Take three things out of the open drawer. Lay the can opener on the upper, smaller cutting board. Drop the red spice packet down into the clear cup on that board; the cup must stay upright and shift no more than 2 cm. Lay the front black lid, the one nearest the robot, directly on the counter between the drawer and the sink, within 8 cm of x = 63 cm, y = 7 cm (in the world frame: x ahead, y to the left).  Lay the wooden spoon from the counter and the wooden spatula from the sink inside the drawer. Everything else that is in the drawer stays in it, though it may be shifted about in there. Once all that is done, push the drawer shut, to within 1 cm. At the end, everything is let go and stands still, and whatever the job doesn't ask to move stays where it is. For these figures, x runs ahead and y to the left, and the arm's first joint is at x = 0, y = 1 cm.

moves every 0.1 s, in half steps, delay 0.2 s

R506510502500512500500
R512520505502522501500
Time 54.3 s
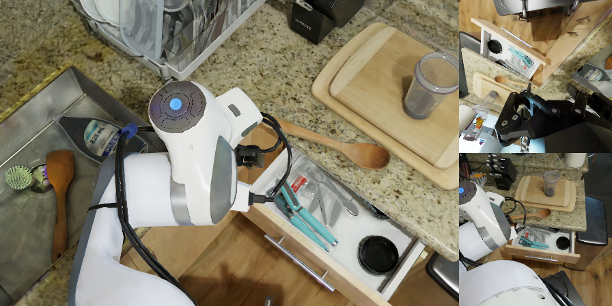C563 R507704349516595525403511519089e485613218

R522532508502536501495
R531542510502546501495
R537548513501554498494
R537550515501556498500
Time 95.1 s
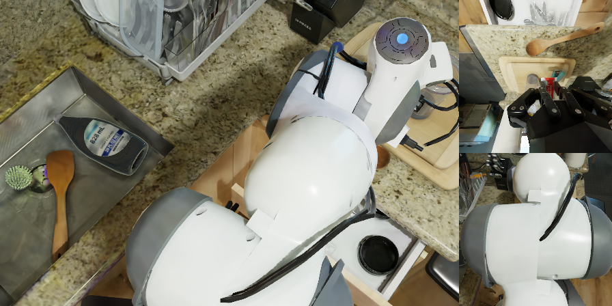C563 R591706388527590535423498564031e511611274

R594496550512498486490
R595496549513498485490
R594498550513498485490
R588500548510498485490
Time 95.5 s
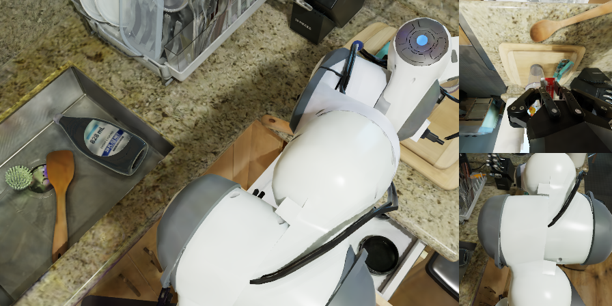C563 R603705394531586540423498564031e517614279

R569500540509498486490
R557504541505496488490
R546508539502496491490
R540510536502498491490
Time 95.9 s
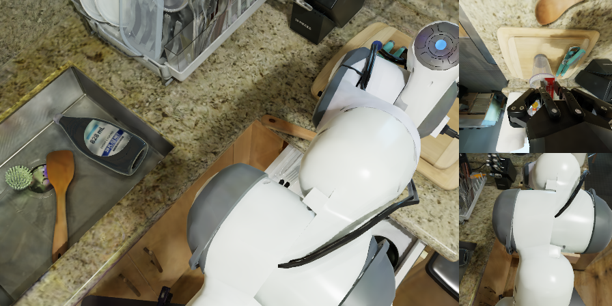C563 R613706398535583544424498564031e523618283

R537510534501498493490
R532510530501498493490
R525506523501498493490
R522504521501498493490
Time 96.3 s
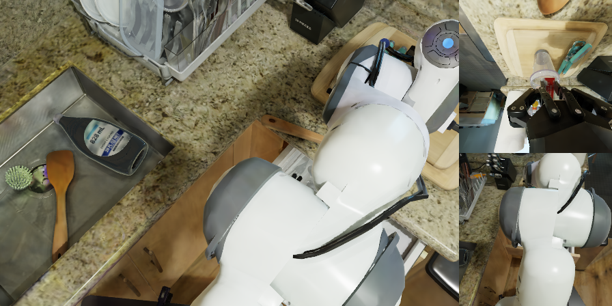C563 R617707402535582545423498564031e526621285

R520504520501498493490
R520506520499498492490
R520508522498498493490
R517506520498498493490
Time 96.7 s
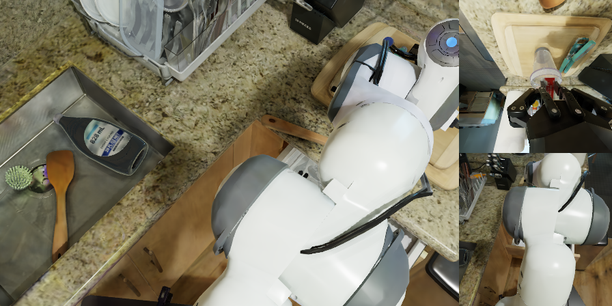C563 R618708404535582545423497564031e528623287

R514504517500498494490
R510502513500498494490
R507500511498498493490
R505500510498498493490
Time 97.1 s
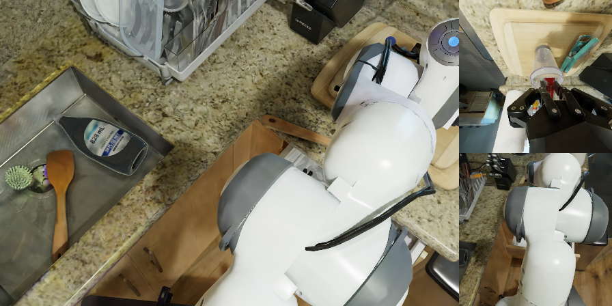C563 R620709405535582545423497564031e529624288

R505498510500500494519
R504500508501502496519
R503500505501502498519
R503500503501502498511
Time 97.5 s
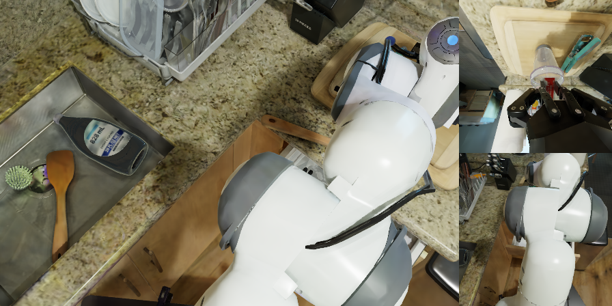C563 R620709406536582545423499563039e529625289

hold
hold
hold
hold
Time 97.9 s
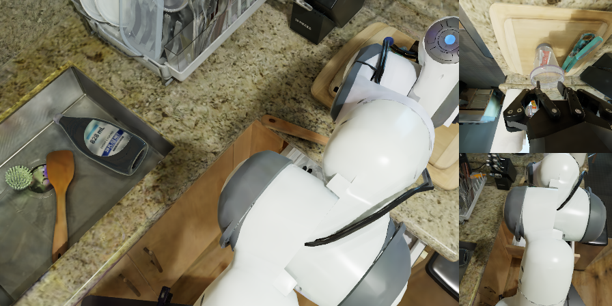C563 R621709406537581545423500564050e529625289

hold
R491498489499498502500
R481496479496496502500
R465492458492492504500
R448490438488490505500
R435490416484486507500
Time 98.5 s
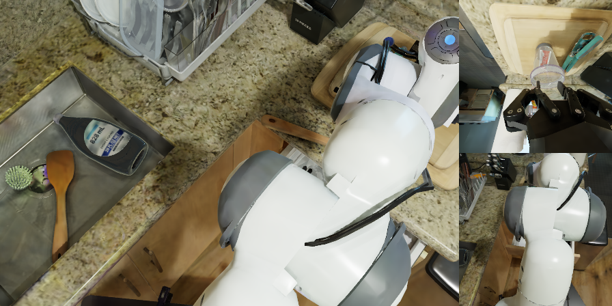C563 R621709406537581545423500564050e529624288

R425492403482484509500
R422500395481482510495
R421510392481482510495
R426522393481482510500
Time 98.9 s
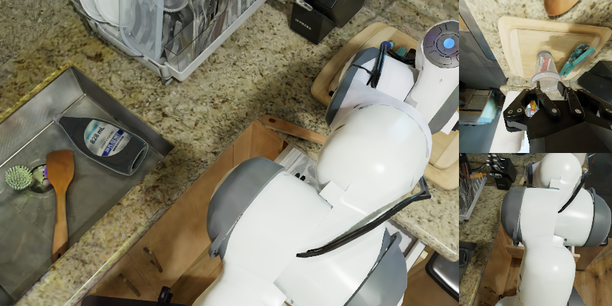C563 R615708398534584542420502560048e525620284

R430532394481482510500
R436538396484482510500
R439542399484482510500
R442542398484482510500
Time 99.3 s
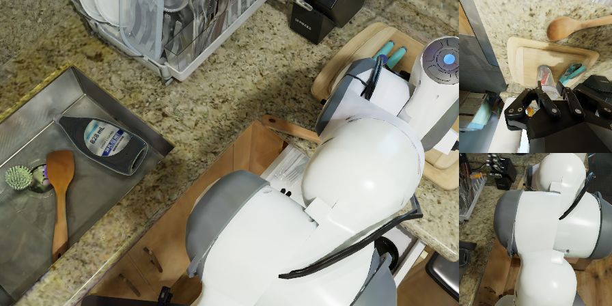C563 R608713384528589537416504553045e520615277

R442542401482482509500
R444540403482482509495
R442540404484482510495
R444538405484482510495
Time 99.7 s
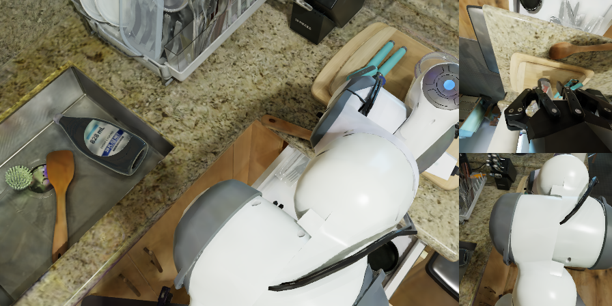C563 R605720374524591533412506548044e518613274

R444538405484482510500
R444538405485482508500
R444538405485482508500
R444538405485482508500
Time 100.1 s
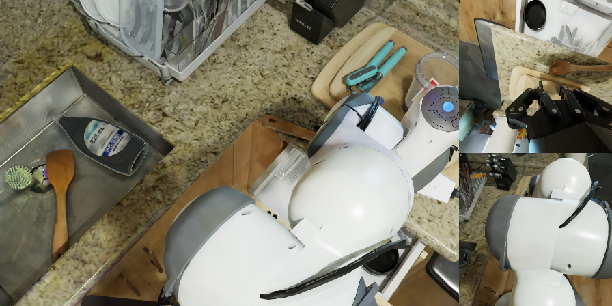C563 R600728361519595527409506541038e516612272

R444536405485484508500
R445536407485484508500
R447536405485484508500
R448538406485482508495
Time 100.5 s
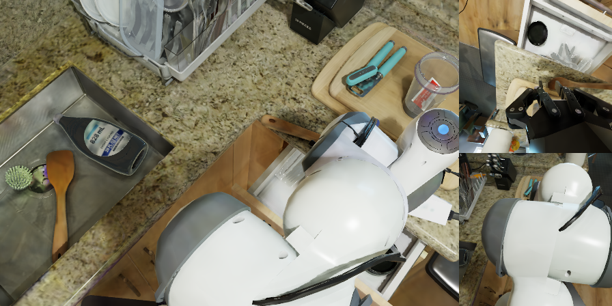C563 R596734352515596522407507535038e514611270

R451542406484482510495
R454548412485484508495
R458552417485484508500
R464560425489486507500
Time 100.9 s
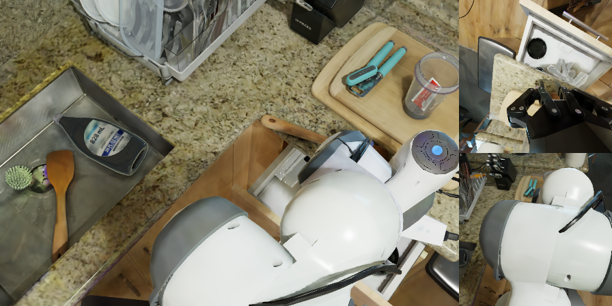C563 R591742341510598516404506528033e513610268

R470566433492490504500
R477576444496492502500
R481584455499494502500
R486564467
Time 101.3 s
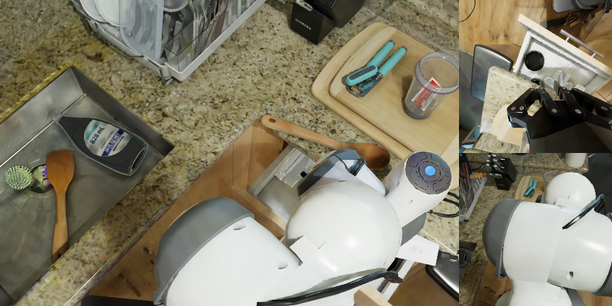C563 R587750333507599512403504525032e515611269

R491560474
R494552476
R495548478
R494540479
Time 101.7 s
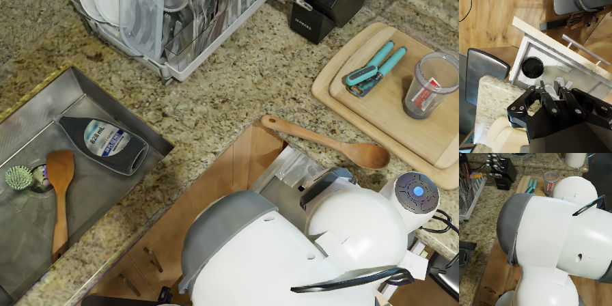C563 R585760330507599512403504525032e521613271

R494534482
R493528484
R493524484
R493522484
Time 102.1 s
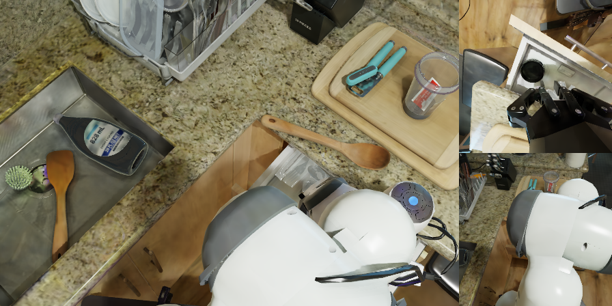C563 R585766329507599512403503525032e525615273

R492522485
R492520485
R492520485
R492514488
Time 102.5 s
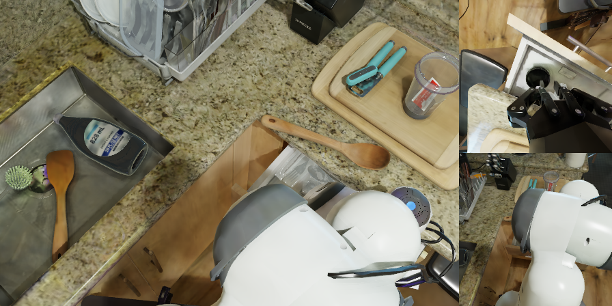C563 R585769328507599512403503524032e527617274

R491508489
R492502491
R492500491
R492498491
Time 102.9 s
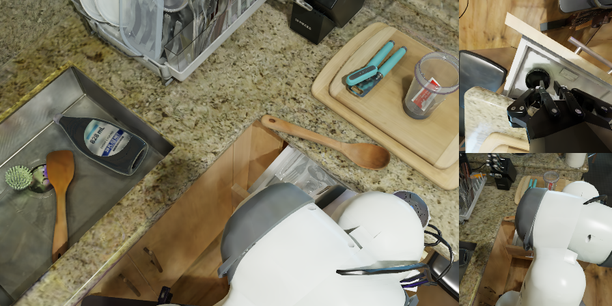C563 R585771328506599512403503524032e529618274

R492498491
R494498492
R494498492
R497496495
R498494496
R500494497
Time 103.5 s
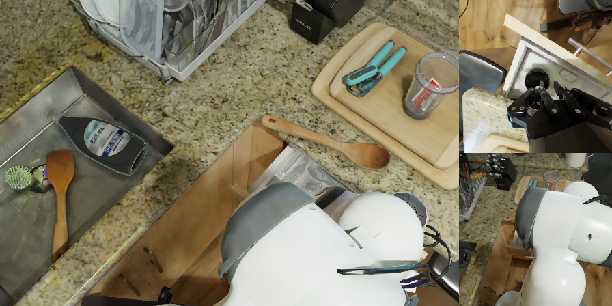C563 R584771327506599512403503523032e529618274

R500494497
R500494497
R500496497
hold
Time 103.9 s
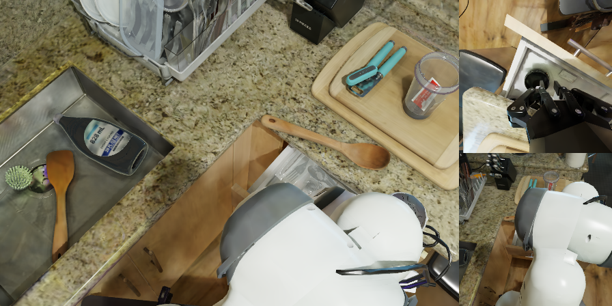C563 R584771327507599512403504523032e528617274

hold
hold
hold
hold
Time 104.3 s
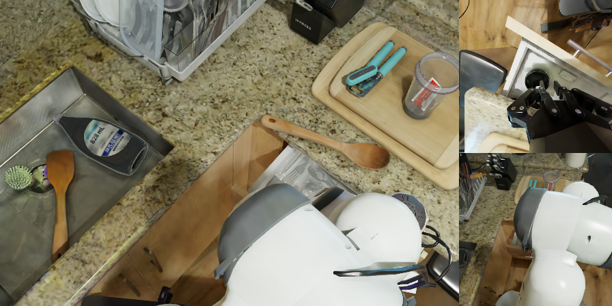C563 R584770327507599512403504523032e528617274

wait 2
R495502512
R493502520
R493502520
R491502526
R490502531
R490504533
R492504535
R493504533
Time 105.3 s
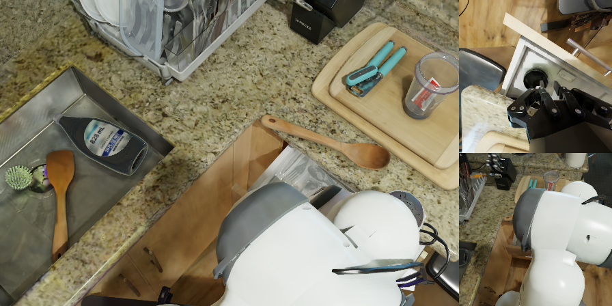C563 R583770329507599512402504521032e527617275

R494504532
R498506524
R502506520
R504508514
